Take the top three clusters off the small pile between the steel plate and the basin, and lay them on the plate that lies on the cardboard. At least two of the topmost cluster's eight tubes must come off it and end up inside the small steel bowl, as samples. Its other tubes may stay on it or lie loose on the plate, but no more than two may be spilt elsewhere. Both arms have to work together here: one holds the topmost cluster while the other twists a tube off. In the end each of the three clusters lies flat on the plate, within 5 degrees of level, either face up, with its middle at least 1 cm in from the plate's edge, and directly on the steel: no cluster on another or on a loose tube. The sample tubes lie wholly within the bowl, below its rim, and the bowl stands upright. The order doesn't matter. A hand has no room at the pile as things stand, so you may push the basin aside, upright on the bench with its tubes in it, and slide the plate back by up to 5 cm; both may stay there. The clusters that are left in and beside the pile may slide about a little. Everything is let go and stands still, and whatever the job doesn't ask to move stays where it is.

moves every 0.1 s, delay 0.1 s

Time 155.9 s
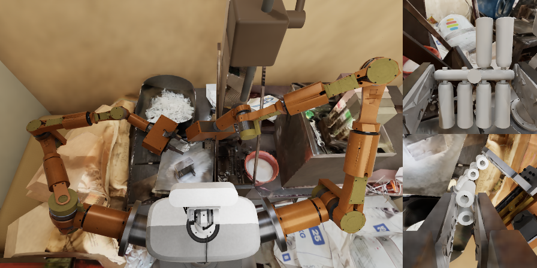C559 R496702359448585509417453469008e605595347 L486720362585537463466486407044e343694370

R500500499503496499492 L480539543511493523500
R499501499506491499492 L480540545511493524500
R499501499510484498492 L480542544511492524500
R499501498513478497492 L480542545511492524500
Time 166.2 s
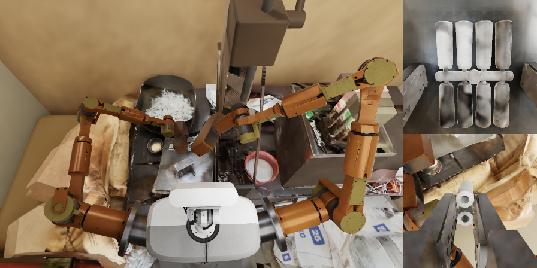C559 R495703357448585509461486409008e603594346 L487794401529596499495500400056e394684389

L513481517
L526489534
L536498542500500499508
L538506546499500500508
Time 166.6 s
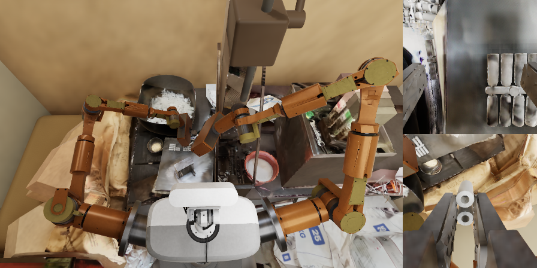C559 R495703357448585509461486409008e603594346 L497788417529596500495501400063e404686388

L535515538
L531522525
L522523513
L515520507
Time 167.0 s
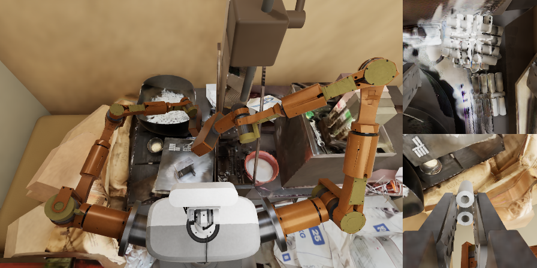C559 R495703357448585509461486409008e603594346 L508796428529596499495501400064e419696387

L507512501
L503503499
hold
hold
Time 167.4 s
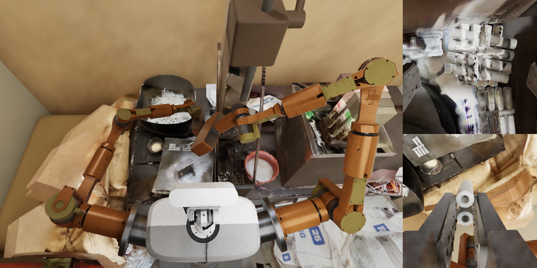C559 R495703357448585509461486409008e603594346 L509798428529596499495500400064e424700385

hold
L504509504
L508517509
L508518506
L506516504
L503514502
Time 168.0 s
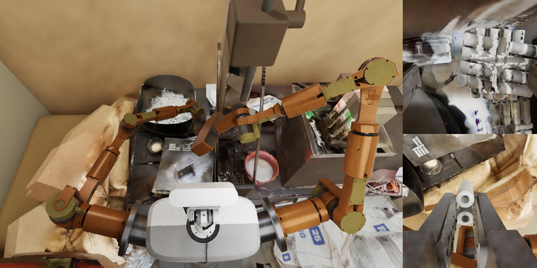C559 R495703357448585509461486409008e603594346 L512804432528596499495500400064e429705382

L501512499
L500507502
L501502506
L501500507
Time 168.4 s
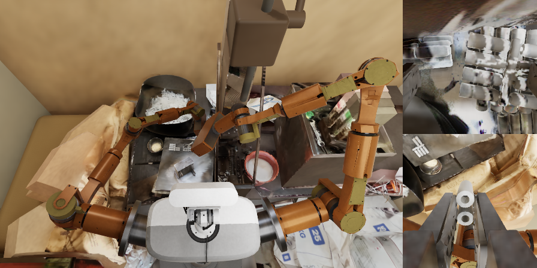C559 R495703357448585509461486409008e603594346 L512808433528596499495500400064e432709380

L501500506
L501496503
L501492500
L498493494500501500509
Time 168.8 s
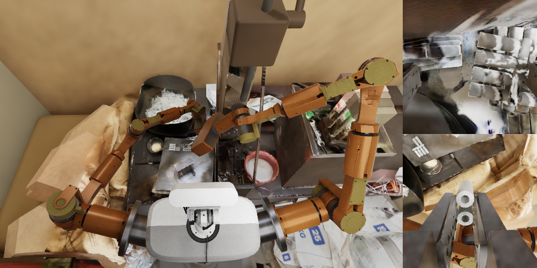C559 R495703357448585509461486409008e603594346 L513807434529596498495500400064e433709380

L498493489501500500509
L497495488501500500509
L497495488500500500507
L498497493
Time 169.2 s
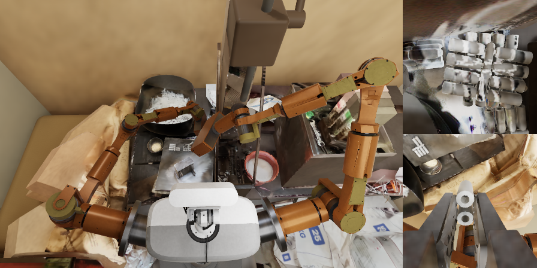C559 R495703357448585509461486409008e603594346 L512804428529596498495499400079e428705383

hold
hold
hold
hold
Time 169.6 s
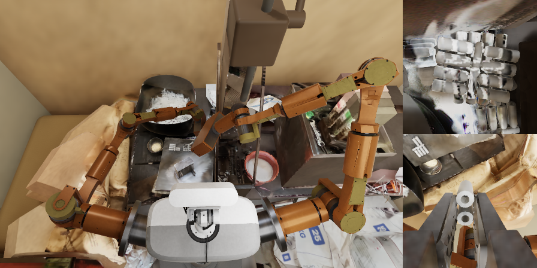C559 R495703357448585509461486409008e603594346 L512804427529596498495499400079e427705383

L500505499500504500500
L501509497500507500500
L501512495500506500500
L501512495500505500500
L500511498
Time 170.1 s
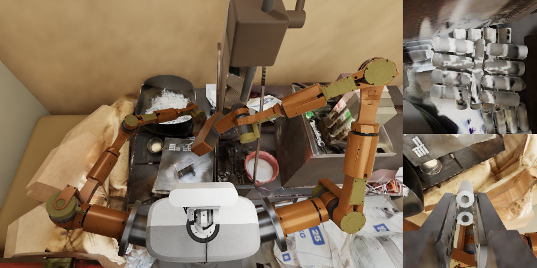C559 R495703357448585509461486409008e603594346 L512808427528596497486501401079e429707382

L500510499
L500505499
hold
hold
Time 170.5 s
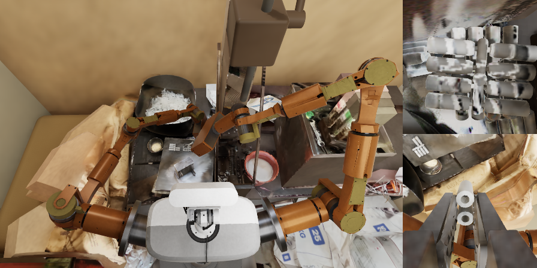C559 R495703357448585509461486409008e603594346 L512810427529596497486501401079e429709381

hold
L500500500500500500495
L500500500500500500495
L500501500500500500493
L500500500500500500493
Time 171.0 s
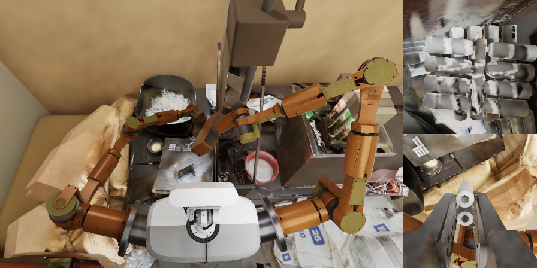C559 R495703357448585509461486409008e603594346 L512810427529596496485501401071e430709381

L500500500500500500493
L500500501500500500493
L500500500500500500493
L500500500500500500493
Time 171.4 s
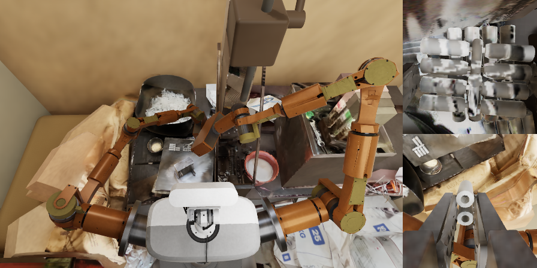C559 R495703357448585509461486409008e603594346 L512810427529596496485501401062e430709381

L500500500500500500493
L500500500500500500495
L500500500500500500495
L500500500500500500506
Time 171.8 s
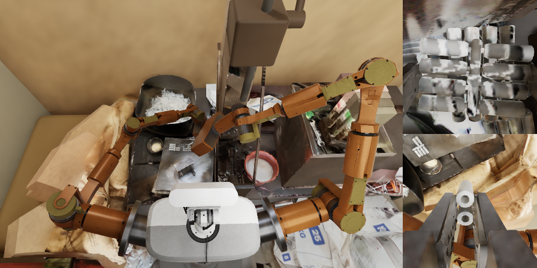C559 R495703357448585509461486409008e603594346 L512810427529596496485501401061e430709381

hold
hold
hold
L499489500
L498478500
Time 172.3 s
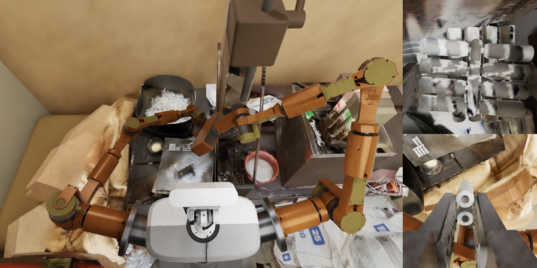C559 R495703357448585509461486409008e603594346 L512809426528596496485500401061e428707382

L497464503
L496456503
L494458492
L492462483
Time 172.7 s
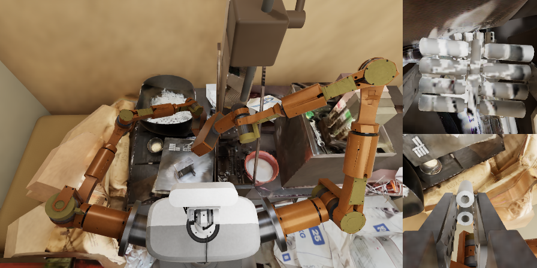C559 R495703357448585509461486409008e603594346 L510793425528596496485500401061e422697386

L490478463
L488492446
L488499455
L491501465
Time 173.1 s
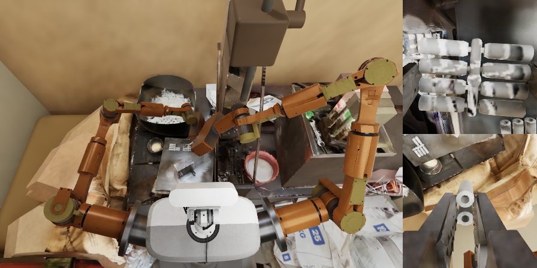C559 R495703357448585509461486409008e603594346 L507788405528596495485499401061e412686388

L495508479
L497514492
L499516497
L500516499
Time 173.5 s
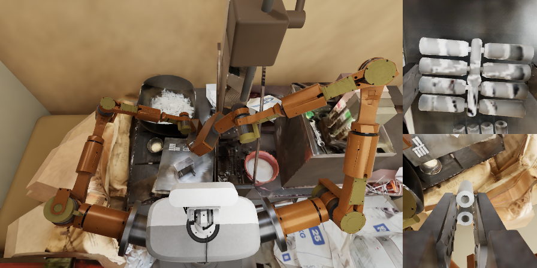C559 R495703357448585509461486409008e603594346 L505792399528596496485500401061e410685389

L500509499500500500517
L500503500500500500517
L500501500500500500505
hold
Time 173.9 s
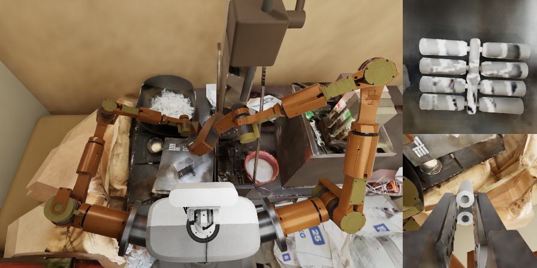C559 R495703357448585509461486409008e603594346 L505795399528596496485500401078e410687389

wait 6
L499490500
L498481500
L494469500500500498500
L491461498500499497500
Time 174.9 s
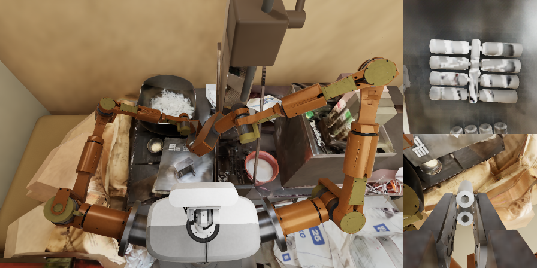C559 R495703357448585509461486409008e603594346 L504788399530595496485500401078e405683389

L481455493499498494495
L472454488499498490495
L467453488499497488493
L465453486499496488493
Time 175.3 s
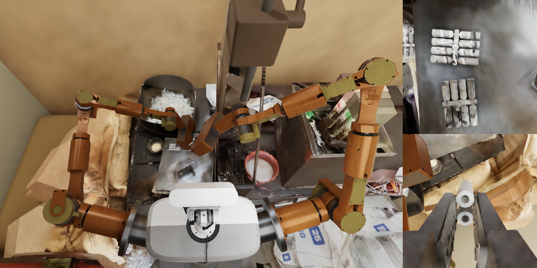C559 R495703357448585509461486409008e603594346 L492766392543590495489500401069e382673386

L468451484498497487493
L471450482497498486493
L477448479496500486493
L482447477495502485493
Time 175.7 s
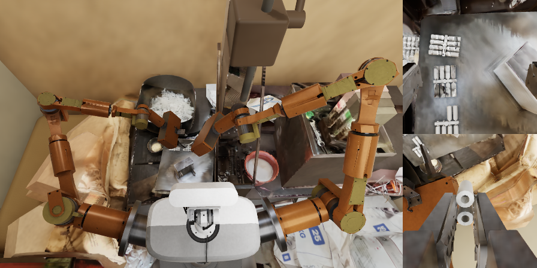C559 R495703357448585509461486409008e603594346 L482747385559581493490499401059e360671379

L491446474493505484493
L497447473491507484493
L505448470490509483493e481527491
L510450470490510483493e492530497
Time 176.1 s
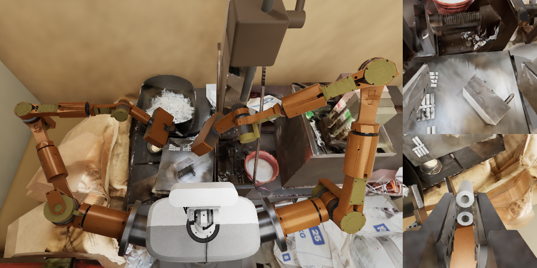C559 R495703357448585509461486409008e603594346 L482724373575562478478492403049e346676373

L511454471490510485493
L512457473491510486493
L509468480494507489493
L505479487496505493493
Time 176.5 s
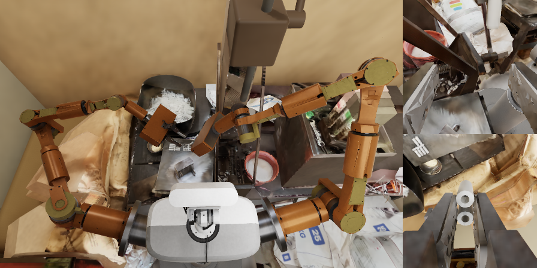C559 R495703357448585509461486409007e603594346 L487706362582542460462487408038e345685373

L502490493498502497493
L501498498499500499494
hold
hold
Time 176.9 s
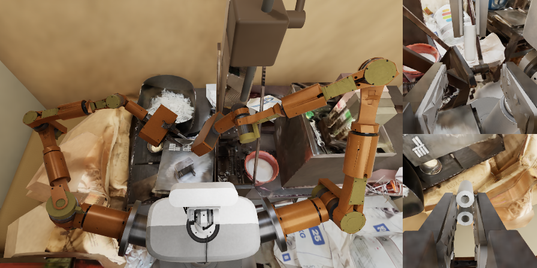C559 R495703357448585509461486409007e603594346 L487704360582539458460486409030e346687373

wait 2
L507502497
L514504495
L516506493
L515506493
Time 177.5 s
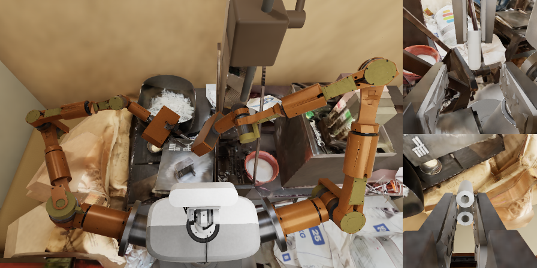C559 R495703357448585509461486409007e603594346 L492705358582539458460486409030e349687375

L513506493
L512505493
L507503496
L502501499
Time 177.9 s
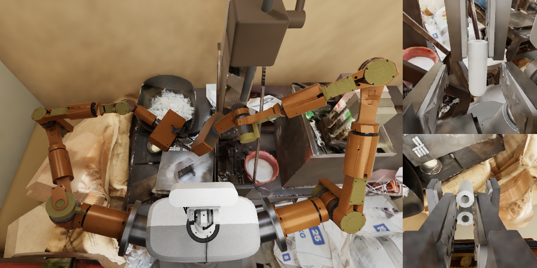C559 R495703357448585509461486409007e603594346 L496707356582539458460486409030e352687377

hold
hold
L499501500
L498501500
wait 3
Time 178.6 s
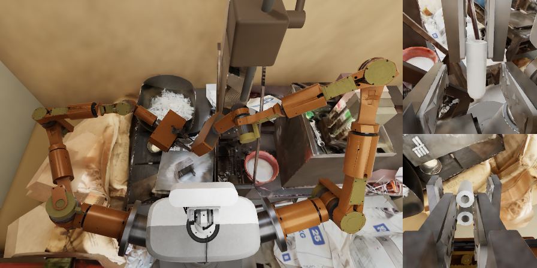C559 R495703357448585509461486409007e603594346 L496707356582539458460486409030e353687377

hold
L500501500500500500494
L500500500500500500494
L500500500500500500488
L500500500500500500488
L500500501500500500490
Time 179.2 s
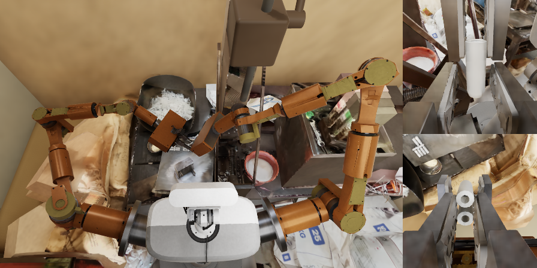C559 R495703357448585509461486409007e603594346 L496707356582539458460486409014e353687377

L500500500500500500492
L500500500500500500495
L500500500500500500495
L500500500500500500495
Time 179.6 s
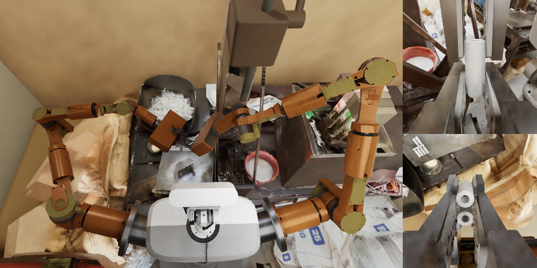C559 R495703357448585509461486409007e603594346 L496707356582539458460486409008e353687377

L500500500500500500495
L500500500500500500504
hold
hold
hold
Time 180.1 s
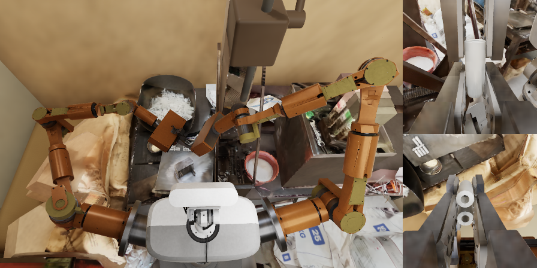C559 R495703357448585509461486409007e603594346 L496707356582539458460486409008e353687377

R500500500500500500523
R500500500500500500523
R500500500500500500510
hold
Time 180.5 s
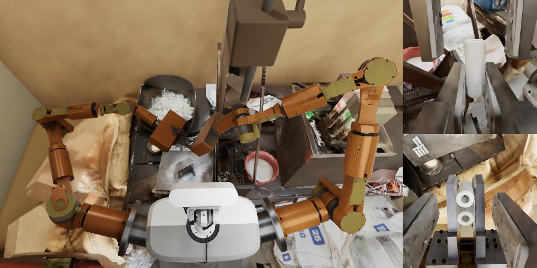C559 R495703357448585509461486409030e603594346 L496707356582539458460486409008e353687377

hold
hold
R503495500500500500516
R506490499500500500516
R507489499500500500518 L491499504
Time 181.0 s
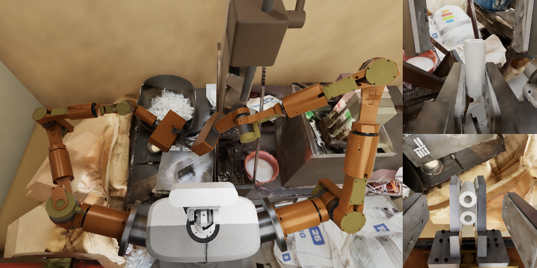C559 R496701357448585510461486409045e604594345 L496707356582539458460486409008e351687376

R507489499500500500514e509495491 L481497509
R504494499e503493488 L468506520503498504500
R500498500 L460517528506497508500
L460529531508495512500
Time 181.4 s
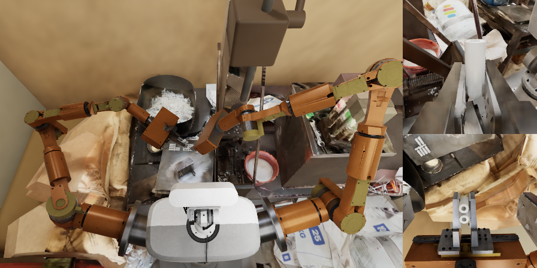C559 R498698356448585510461486409059e607592343 L483710363581545461463488408008e344685372

L460538533510493516500
L461540533511492517500
Re497495491 L461539533511492516500
Re496495489 L461539533510493516500
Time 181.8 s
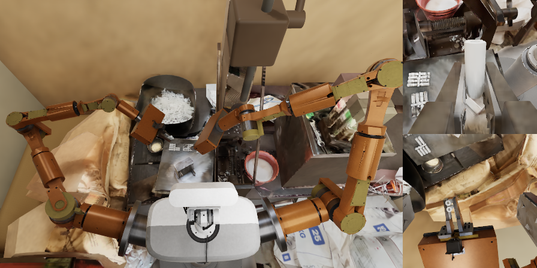C559 R498698356448585509461486409059e607592342 L467727377570568478476494403008e336679366

L461539533510493516500
L462539532511493516500e494498494
L461540533511493516500e495501496
L462540533510494515500
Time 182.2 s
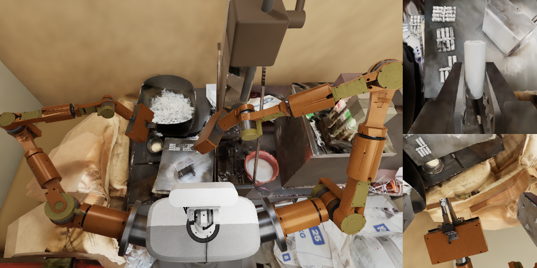C559 R498698356448585509461486409059e606591340 L450744391552585497487505401008e333676363

Re496496491 L461541532510494516500
Re496495490 L465544527509494514500
L468549525508495512500
L474556518505497508500
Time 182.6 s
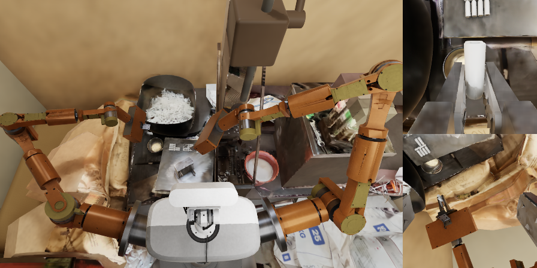C559 R498698356448585509461486409059e605590339 L432766404531594514494516402008e333681363

L481558512502498504500e500531500
L484559507e500534499
L488558503
Re497497492 L492542501
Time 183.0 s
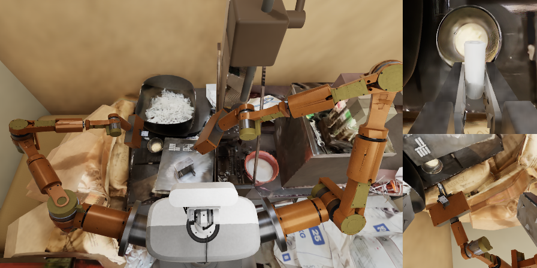C559 R498698356448585509461486409059e605590338 L427787408529594516495518402008e333689363

Re497496492 L495528500
L498513500
L500503500
hold
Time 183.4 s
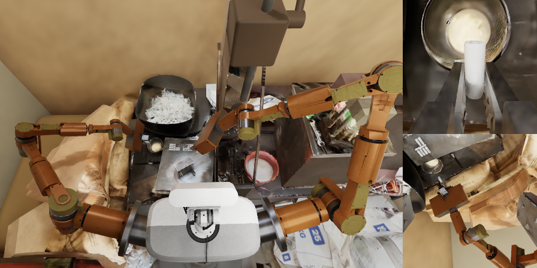C559 R498698356448585509461486409059e604589337 L426794408529595515495517402008e334694363

hold
L504507503502500502500
L509513506503500503500
L515521508504499504500
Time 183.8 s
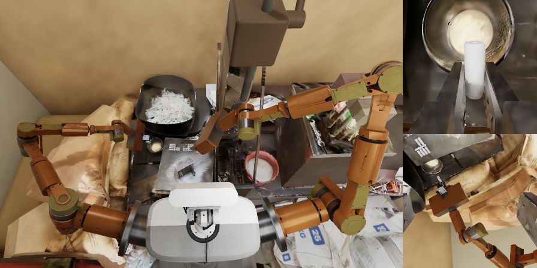C559 R498698356448585509461486409059e604589337 L428797410527595517495519402008e337697365

L518528510506499505500
L515526507505500504500
L510522504502500502500
L506520503
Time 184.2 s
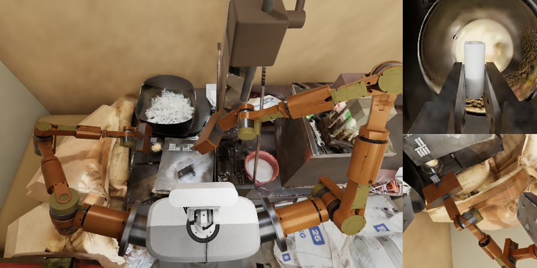C559 R498698356448585509461486409059e604589337 L433808413521595524495525403008e345704370

L503520502
L503518501
L502516501
L501509501501500500514
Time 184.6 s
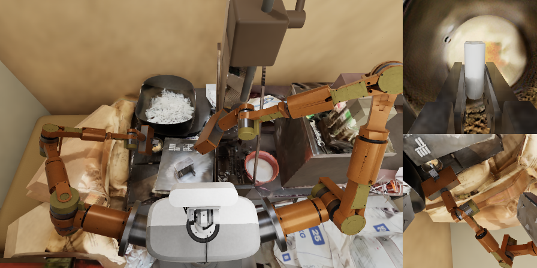C559 R498698356448585509461486409059e604589337 L434815414521595524495525403008e348708371

L501502500501500500512
hold
hold
hold
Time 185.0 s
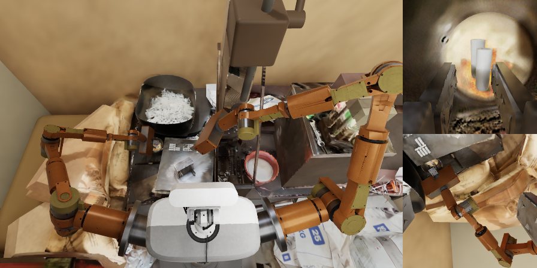C559 R498698356448585509461486409059e604589337 L434816415520595525495526404020e348709371

hold
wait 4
L499492499
L498483498
L497471497
